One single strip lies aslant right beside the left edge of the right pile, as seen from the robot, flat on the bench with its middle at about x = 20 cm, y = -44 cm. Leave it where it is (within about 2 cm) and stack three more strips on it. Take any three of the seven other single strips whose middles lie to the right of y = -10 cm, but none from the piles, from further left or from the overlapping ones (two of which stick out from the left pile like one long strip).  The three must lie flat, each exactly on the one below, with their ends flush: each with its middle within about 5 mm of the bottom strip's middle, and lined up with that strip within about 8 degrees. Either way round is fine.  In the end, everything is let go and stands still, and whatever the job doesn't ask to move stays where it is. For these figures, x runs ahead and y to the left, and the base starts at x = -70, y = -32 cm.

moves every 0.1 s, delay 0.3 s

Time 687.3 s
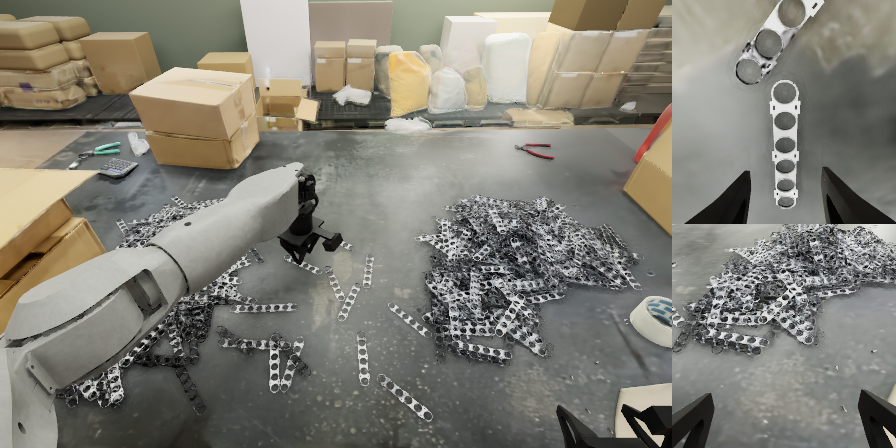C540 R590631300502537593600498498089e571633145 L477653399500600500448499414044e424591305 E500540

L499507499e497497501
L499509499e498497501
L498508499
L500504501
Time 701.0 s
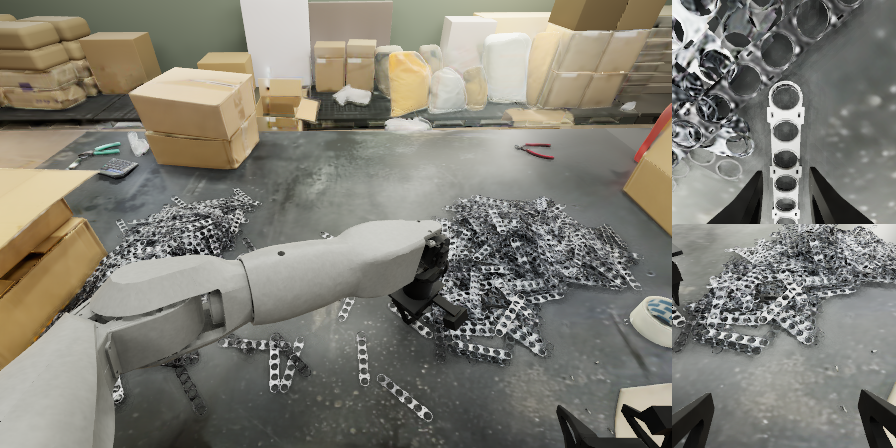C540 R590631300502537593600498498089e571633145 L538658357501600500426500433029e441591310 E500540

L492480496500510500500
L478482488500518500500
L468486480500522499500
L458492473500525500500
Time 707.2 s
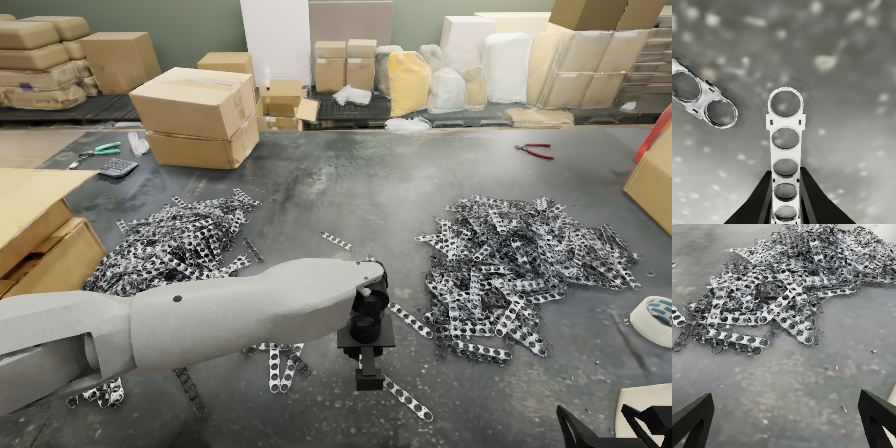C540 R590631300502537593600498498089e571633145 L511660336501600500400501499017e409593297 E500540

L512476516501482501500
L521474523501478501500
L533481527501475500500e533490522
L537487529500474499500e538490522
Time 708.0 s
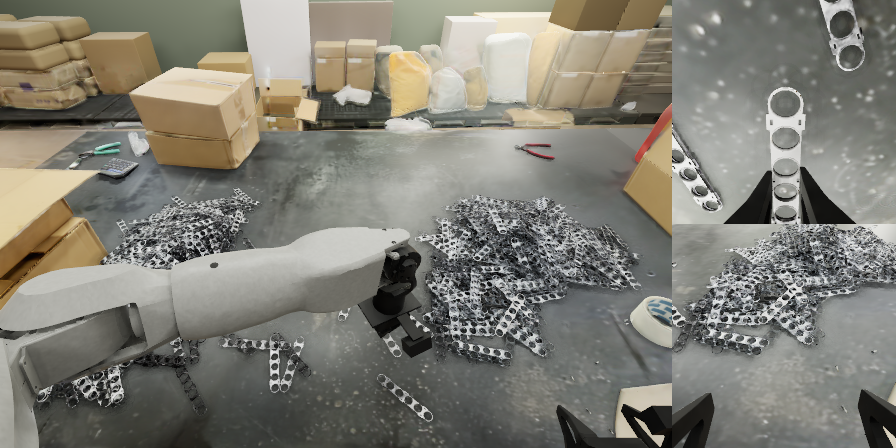C540 R590631300502537593600498498089e571633145 L524651348500600500414500449017e424590305 E500540

L510506504499493500500e511497505
L501500503
L499493505
L500493504
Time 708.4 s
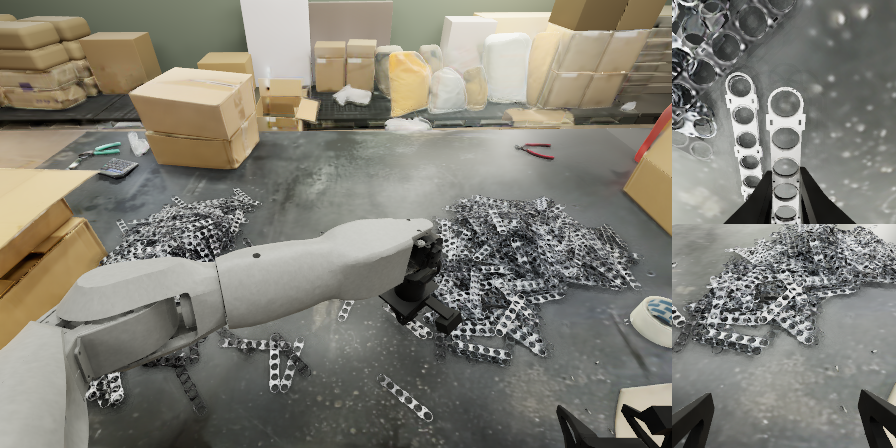C540 R590631300502537593600498498089e571633145 L533656352500600499426499433017e433591308 E500540

L499495502
L499496502
L499497502
L499498501
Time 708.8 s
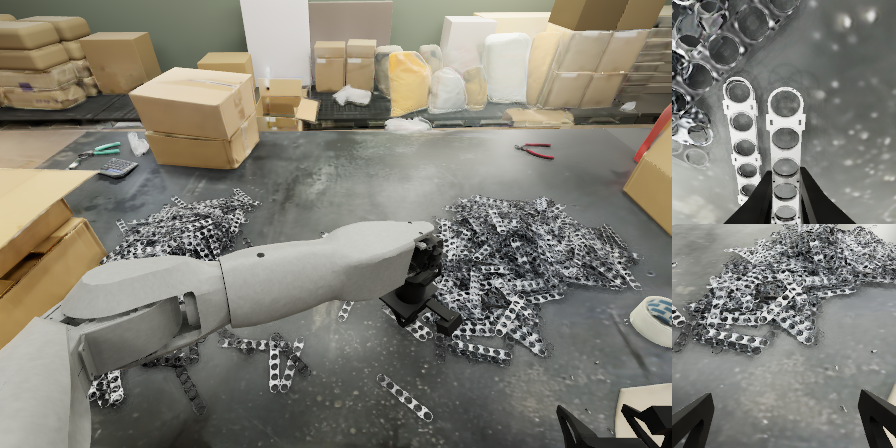C540 R590631300502537593600498498089e571633145 L533655352500600500426500433017e434591308 E500540

hold
hold
hold
hold
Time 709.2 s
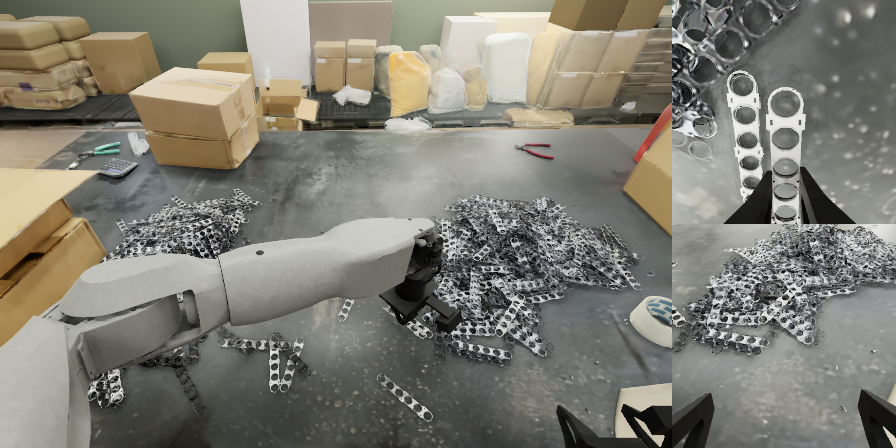C540 R590631300502537593600498498089e571633145 L533654353500600500426500433017e434590309 E500540

hold
hold
hold
L500502500
L500502500
hold
hold
hold
L500502500
L500502500
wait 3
L504504503
L508505505
L511509508
L516512507
L514514504
L509514502500502500500e509503501
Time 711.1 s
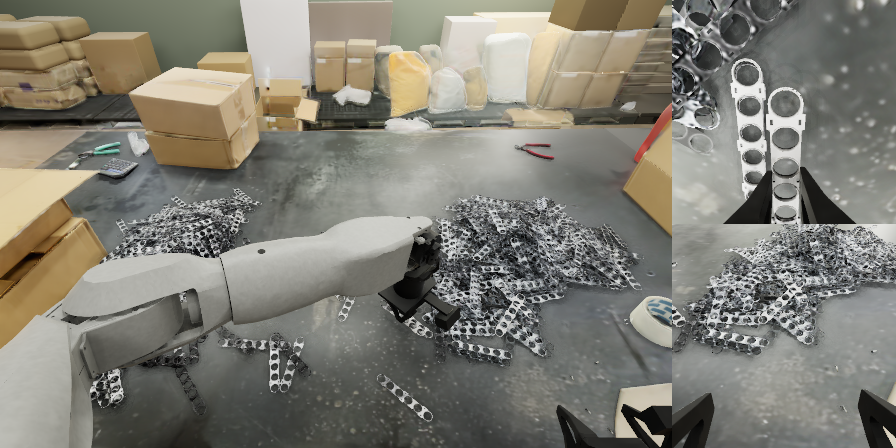C540 R590631300502537593600498498089e571633145 L533654355500600500428499431017e436590309 E500540

L504511499e504502501
L501507499
L501503499
L501502500
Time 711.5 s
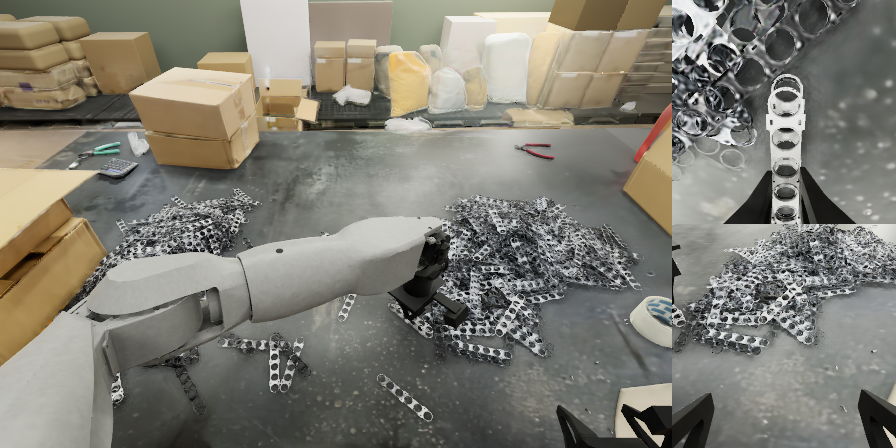C540 R590631300502537593600498498089e571633145 L537657357500600500426500432017e440591310 E500540

L501502499
L502502499
L502502500
L501502500
L500502500
L500502500
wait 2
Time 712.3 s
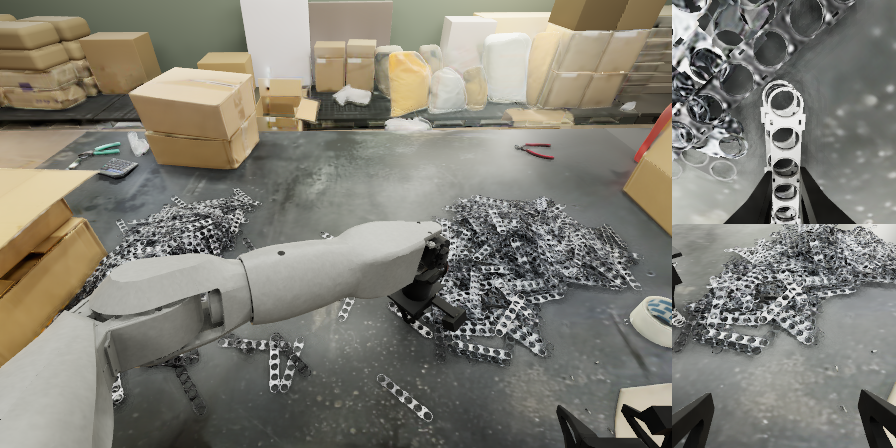C540 R590631300502537593600498498089e571633145 L537659357500600500426500433017e441591310 E500540

L500502500
L500502500
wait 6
L500502499
hold
hold
hold
hold
L500502500500500500514
L499502500500500500513
L500502500500500500508
hold
hold
hold
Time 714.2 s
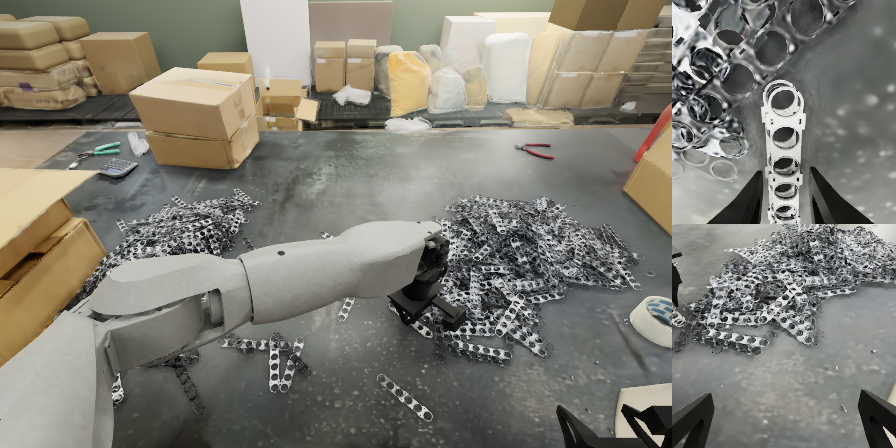C540 R590631300502537593600498498089e571633145 L537659357500600500426500433029e441591310 E500540

L500494500500500500514
L500487500500500500514
L498482493500499500507
L496479487
L490484470500498500500
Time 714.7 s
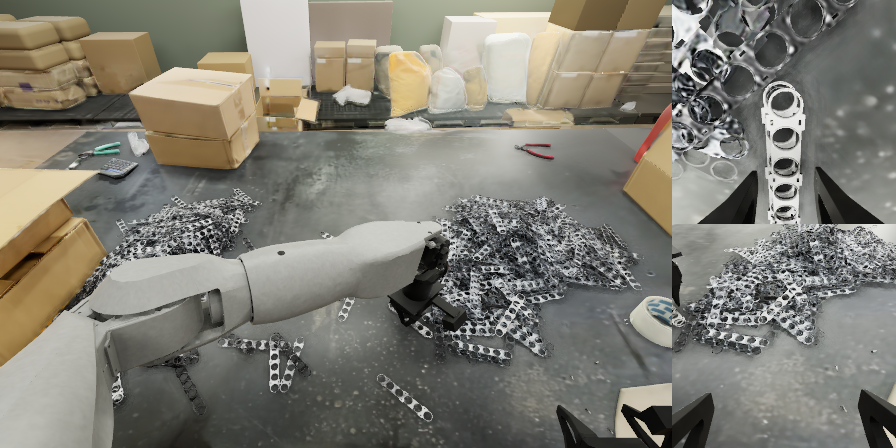C540 R590631300502537593600498498089e571633145 L538657356500600499426499433041e440590310 E500540

L485490457500497500500
L482496446500497500500
L481500442500497500500e467500490
L481508443499497501500e471504489
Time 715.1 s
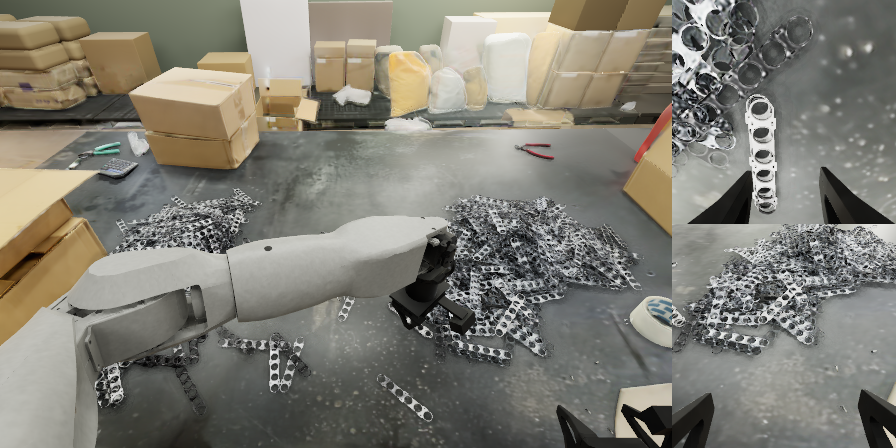C540 R590631300502537593600498498089e571633145 L536649345501600500427501431042e433588309 E500540

L482510447499497501500
L487512461
L490514473500499500500
L495511488
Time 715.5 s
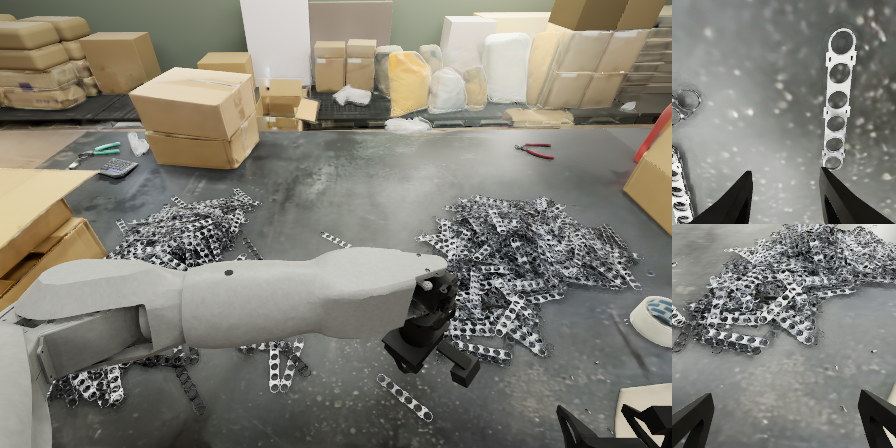C540 R590631300502537593600498498089e571633145 L529650323500600500431500428042e423589306 E500540

L497506495
L499502500
L499502501
L499502501
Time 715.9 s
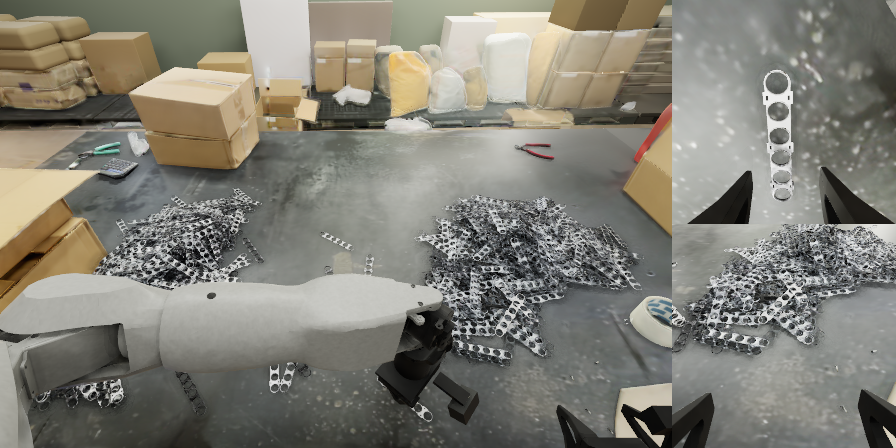C540 R590631300502537593600498498089e571633145 L527653316500600499431500428042e419591303 E500540

L499502502
L500502501
hold
hold
hold
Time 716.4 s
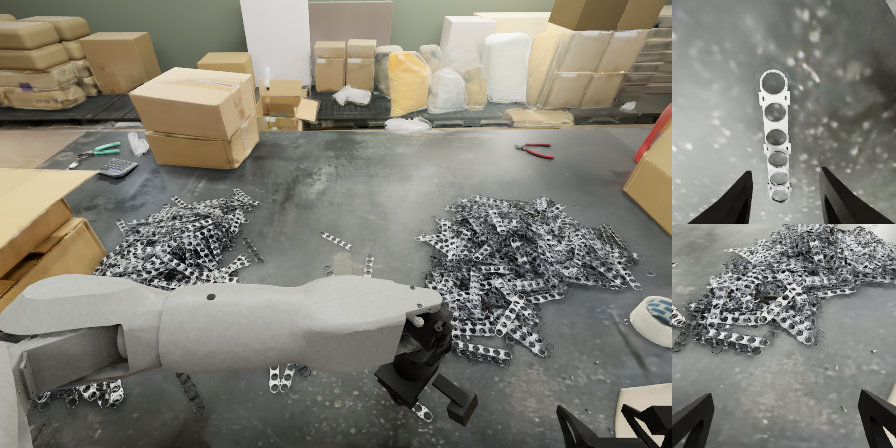C540 R590631300502537593600498498089e571633145 L527653316500600500431500427042e419591303 E500540

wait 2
L501504500
L502507501501499500500
L502506501
L502507501
L502508500499499500500
L502507500e502511496
L501507499e502512496
L502509498
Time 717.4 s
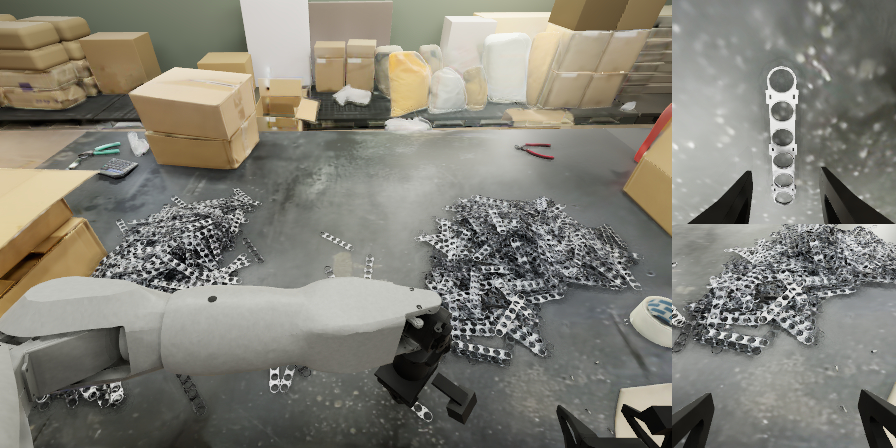C540 R590631300502537593600498498089e571633145 L527655317501600501433501426042e420593303 E500540

L501507498
L501507499500499500500
L501508500
L501507499
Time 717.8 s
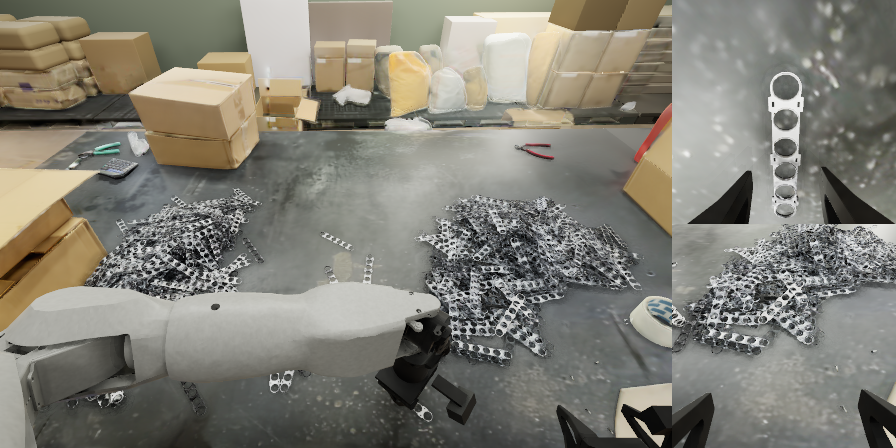C540 R590631300502537593600498498089e571633145 L527657317501600500434501425042e420595302 E500540

L500507499
L501508500
L501507500e502511496
L501508499e502512495
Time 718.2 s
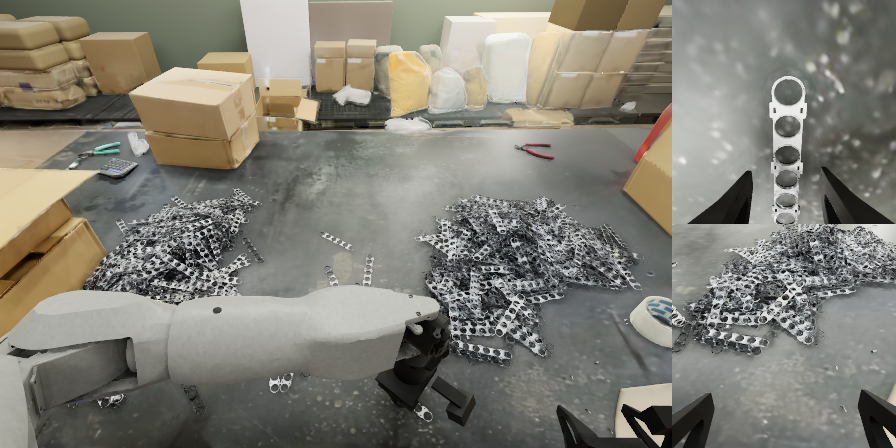C540 R590631300502537593600498498089e571633145 L528659317501600501434501425042e420597301 E500540

L500510496
L500508498
L501510498
L501513497
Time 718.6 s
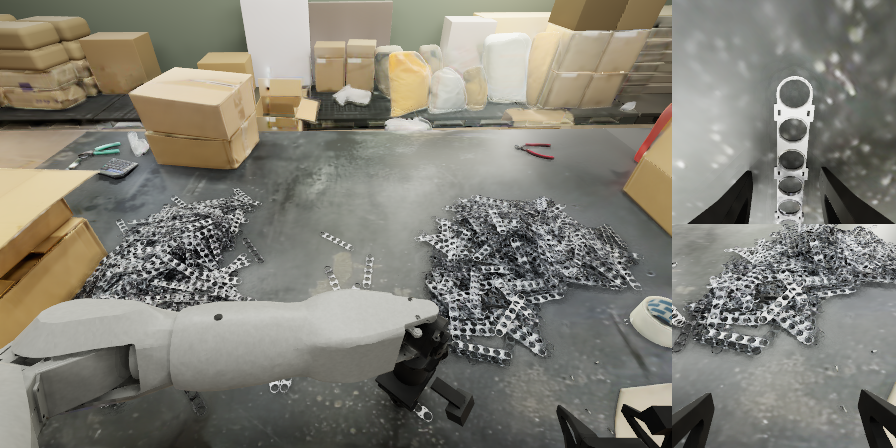C540 R590631300502537593600498498089e571633145 L528660318501600501435502424042e420599300 E500540

L500500500
hold
L500502500
L500503499
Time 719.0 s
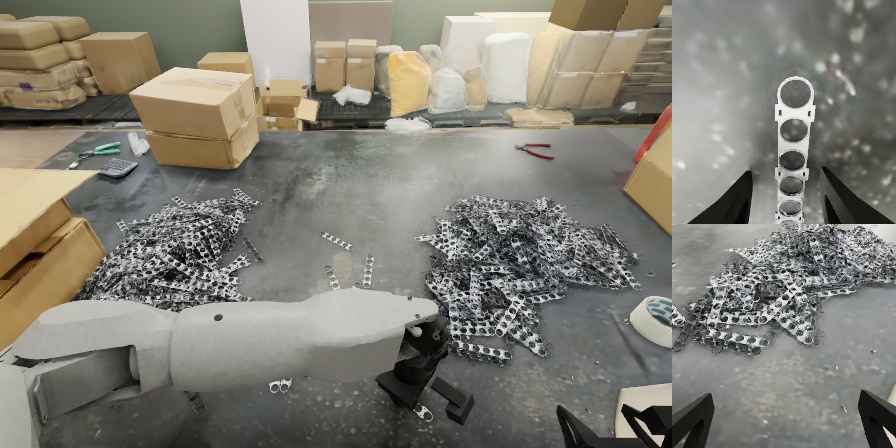C540 R590631300502537593600498498089e571633145 L528660318501600501435501424042e421599300 E500540

L500504499500500500495
L500505499500500500495
L500504499500500500495
L500503500500500500495
L500503500500501500495
L501504500500501500495
L500503500500500500495
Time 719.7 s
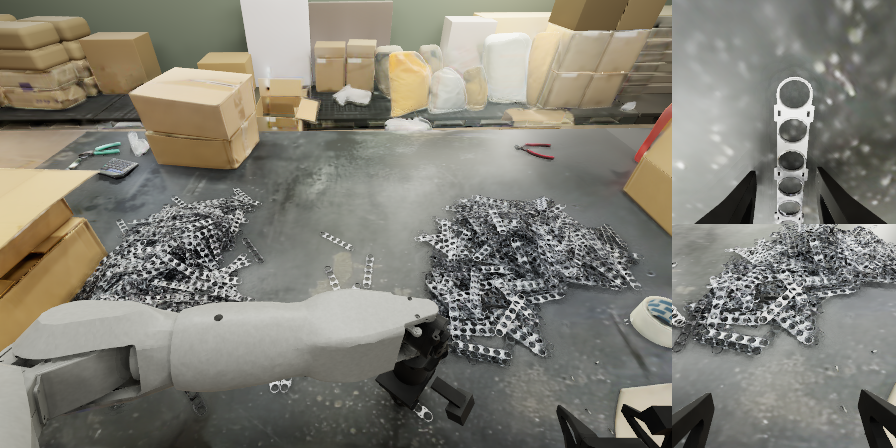C540 R590631300502537593600498498089e571633145 L528660318501600501435501424034e421599300 E500540

L500503500500500500495
L500504501500500500495
L501503501500500500495
L500503501501500500495
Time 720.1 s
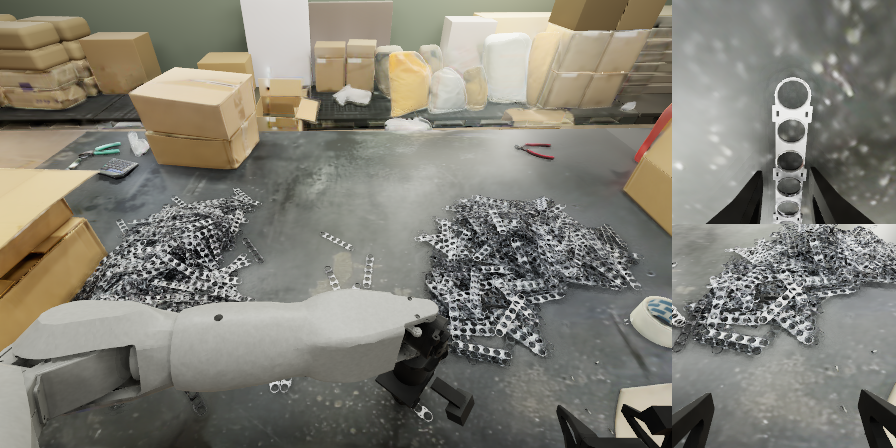C540 R590631300502537593600498498089e571633145 L528660318501600500435501424027e421599300 E500540

L501503501501500500495
L501503501501501500495
L500503501500501500495
L500503501500500500495
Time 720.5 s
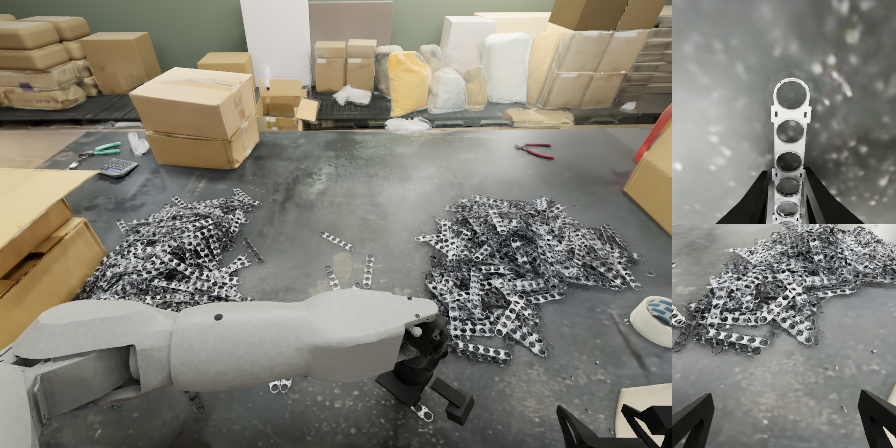C540 R590631300502537593600498498089e571633145 L528660318501600500435501424020e421599300 E500540

L500503501501500500495
L500503501501500500495
L500503501500500500495
L500497501500500500507
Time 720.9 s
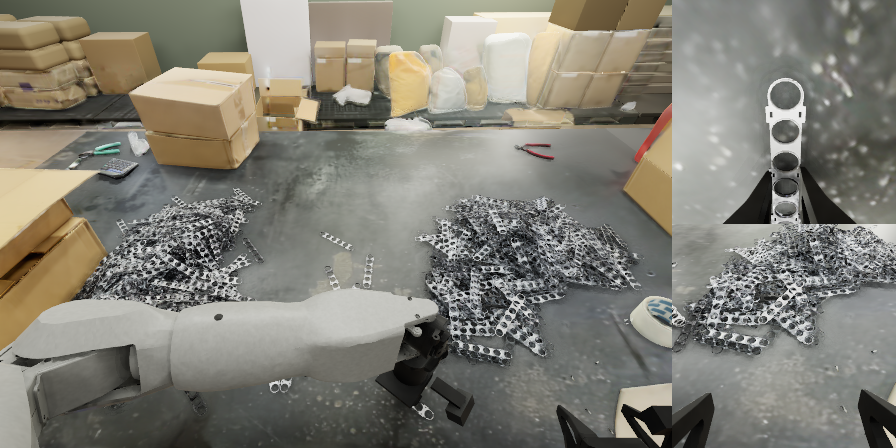C540 R590631300502537593600498498089e571633145 L528660318501600500435501424017e421599300 E500540

L500490501
L500480509500501500500
L500473517500502500500
L501473539500504500500
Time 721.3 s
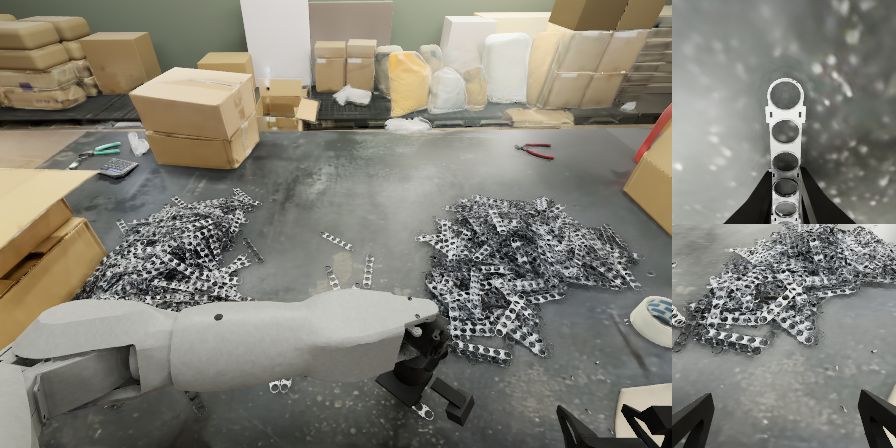C540 R590631300502537593600498498089e571633145 L528660318501600500435501424017e421598300 E500540

L501476558500505500500
L502487567500504501500
L504495566500504501500e523482517
L508505550499504501500e524487514
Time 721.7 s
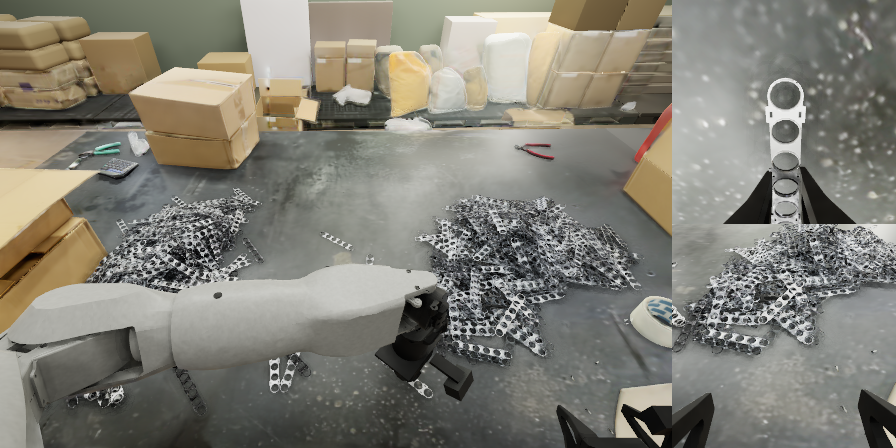C540 R590631300502537593600498498089e571633145 L528652331501600501431501428017e423593304 E500540

L510509535499504501500
L509505516
L505503501
L502501495
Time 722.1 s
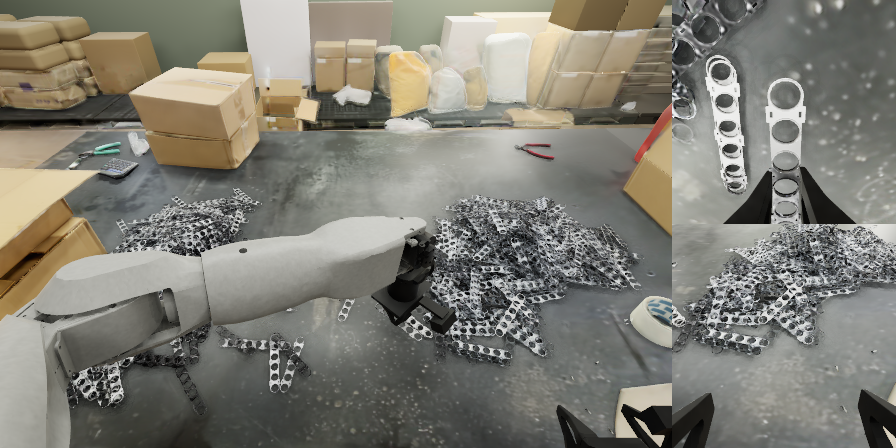C540 R590631300502537593600498498089e571633145 L530651355500600502427501431017e430588308 E500540

L500501496
L500501497
L500501498
L499501498
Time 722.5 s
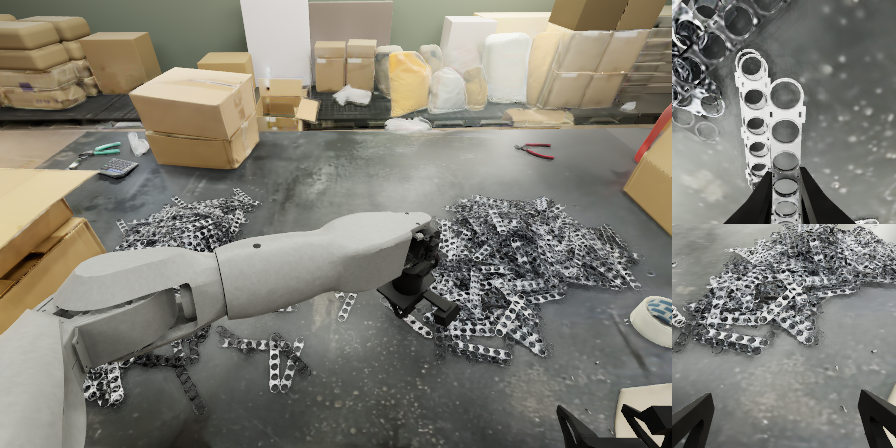C540 R590631300502537593600498498089e571633145 L532652355501600501427501432017e433588309 E500540

hold
hold
hold
hold
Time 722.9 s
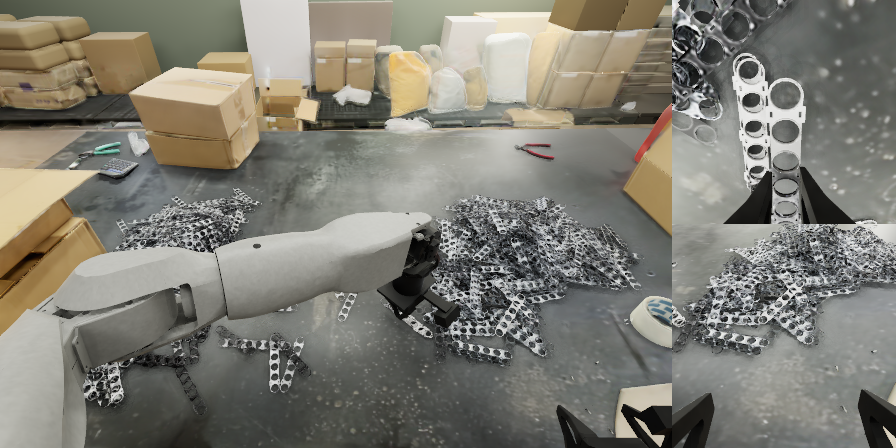C540 R590631300502537593600498498089e571633145 L532652354500600500426501432017e434588309 E500540

L503503503
L508506506
L513510509
L518512508
L515514505
L509515503
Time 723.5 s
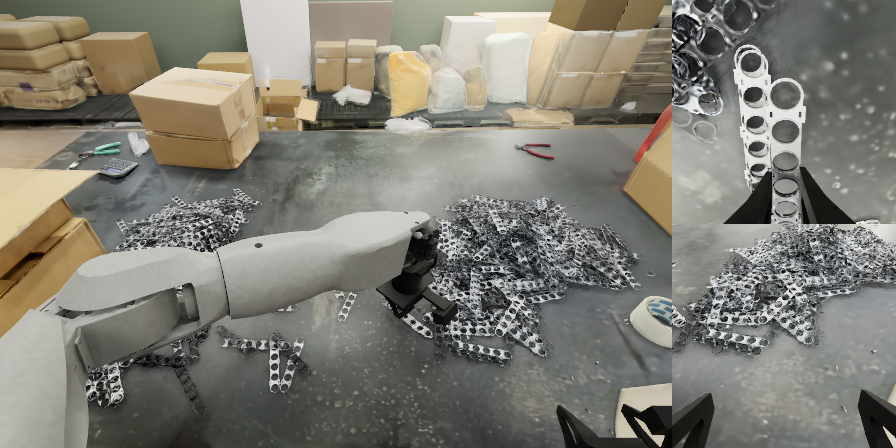C540 R590631300502537593600498498089e571633145 L532653357500600500427500432017e436589310 E500540

L504510501
L502505501
L501501502
L501501502
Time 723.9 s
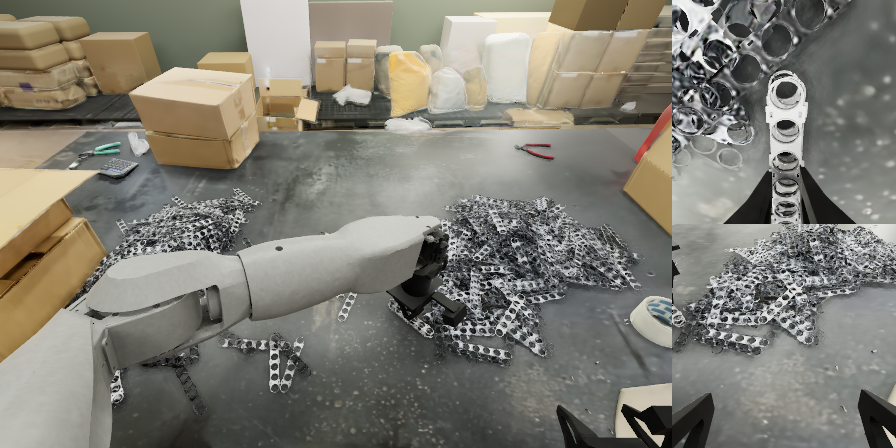C540 R590631300502537593600498498089e571633145 L537658357500600499426500432017e440590310 E500540

L500501502
hold
hold
hold
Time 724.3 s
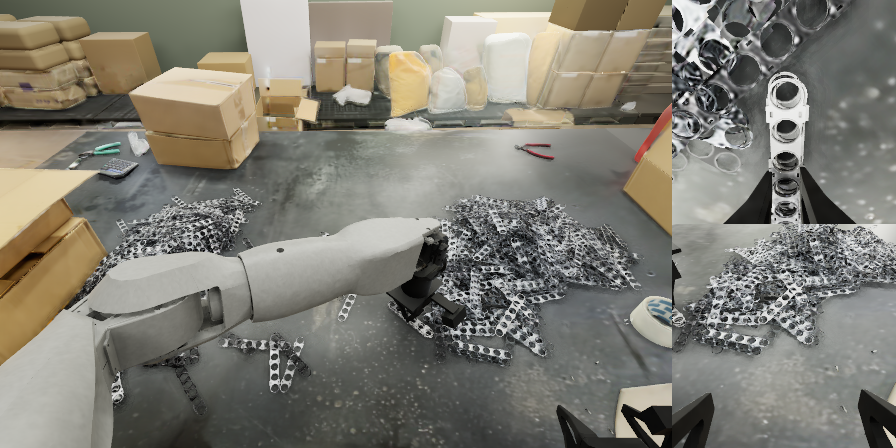C540 R590631300502537593600498498089e571633145 L537658358500600500426500432017e441591310 E500540

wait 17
L500502500500500500514
L500502500500500500513
L500502500500500500508
hold
hold
hold
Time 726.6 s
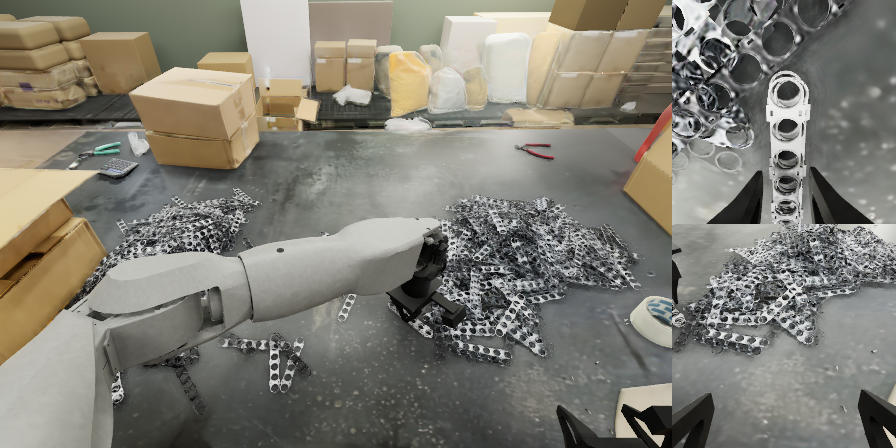C540 R590631300502537593600498498089e571633145 L537658358500600500426500432029e441591310 E500540

L500494500500500500514
L500487500500500500514
L500485499500500500520
L499482500501500500514
L496478498500500500529
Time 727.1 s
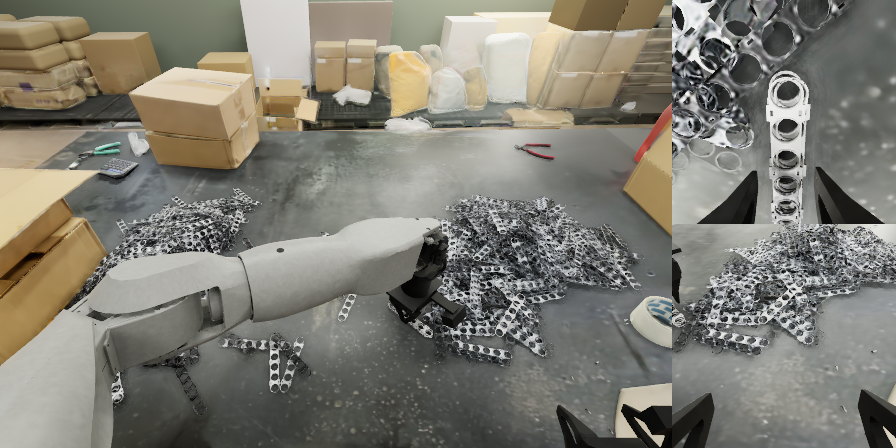C540 R590631300502537593600498498089e571633145 L537657357500600500426500433041e440590310 E500540

L494475495499500500523
L493478495500499500525
L492483495500499500515e488484503
L494492495500499500508e492488503
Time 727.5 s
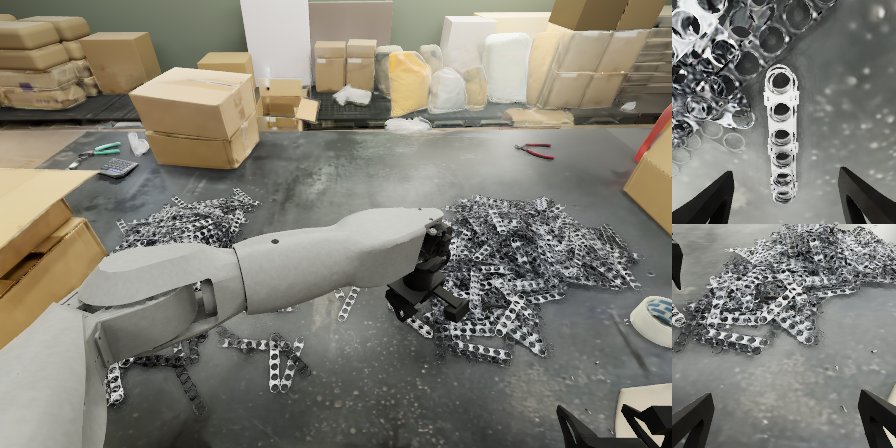C540 R590631300502537593600498498089e571633145 L536649356500600500425500434075e438586311 E500540

L497496500
hold
L500502499
L500502499
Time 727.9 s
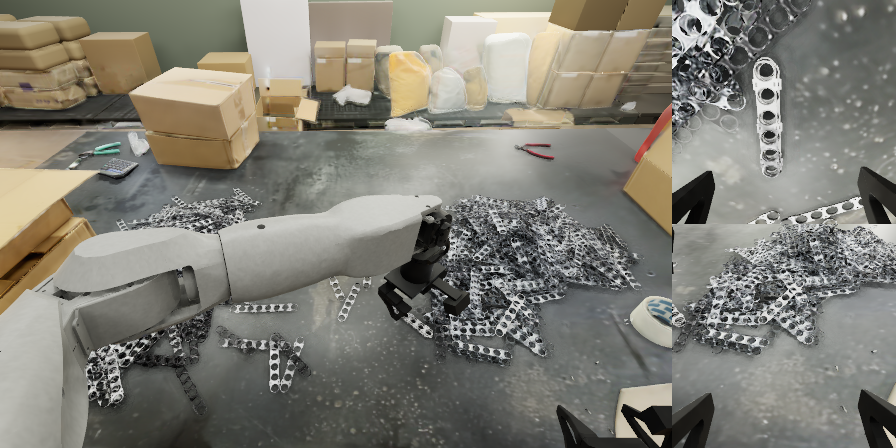C540 R590631300502537593600498498089e571633145 L534643356500600500426501433089e435582312 E500540

hold
hold
hold
hold
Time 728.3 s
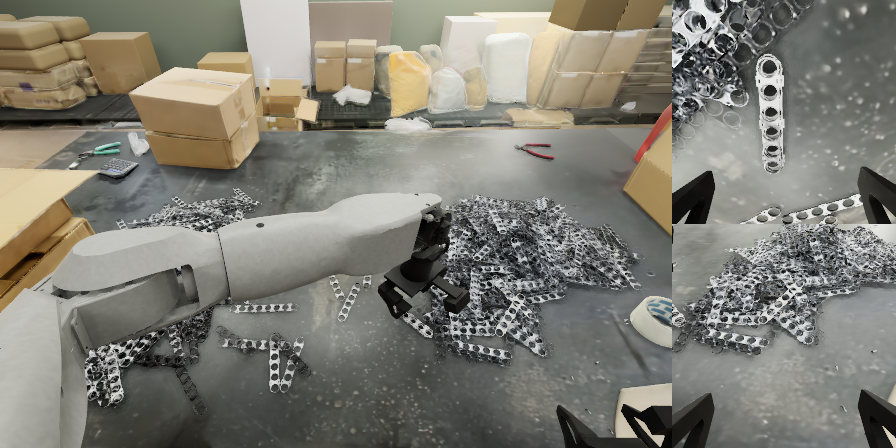C540 R590631300502537593600498498089e571633145 L534643356500600500426501433089e435581312 E500540

hold
hold
hold
hold
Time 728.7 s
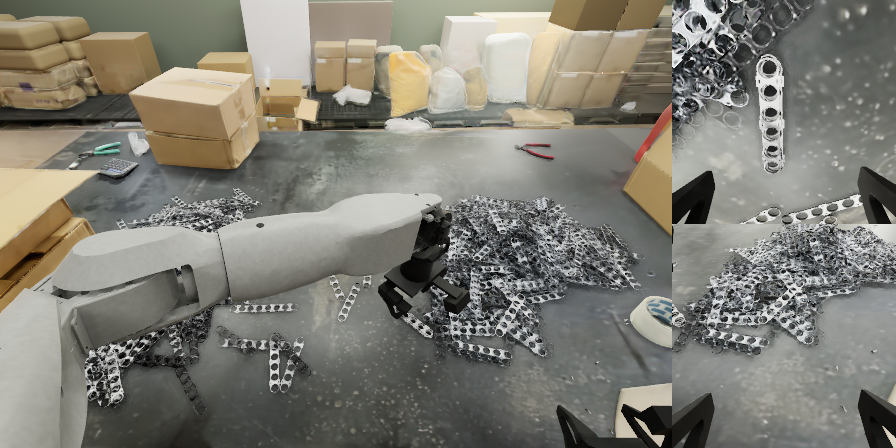C540 R590631300502537593600498498089e571633145 L534643355500600501426501433089e435581312 E500540

hold
hold
hold
hold
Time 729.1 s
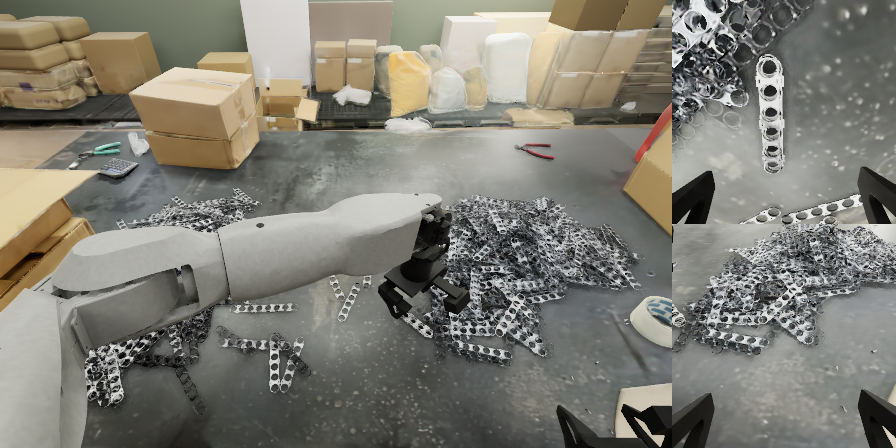C540 R590631300502537593600498498089e571633145 L534643356500600501426501433089e435581312 E500540

hold
hold
hold
hold
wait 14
done
